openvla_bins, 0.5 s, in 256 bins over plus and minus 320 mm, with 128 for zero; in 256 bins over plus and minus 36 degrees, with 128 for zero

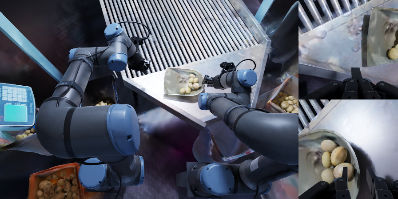R 328 -91 1062, -27 0 96, 88 40 25, 30. L -21 -149 997, 42 42 81, 90 -6 -43, 1. Camera 1014, 0 -40 -92

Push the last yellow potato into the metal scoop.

134 130 106 128 128 128 88 128 128 128 128 128 128 0
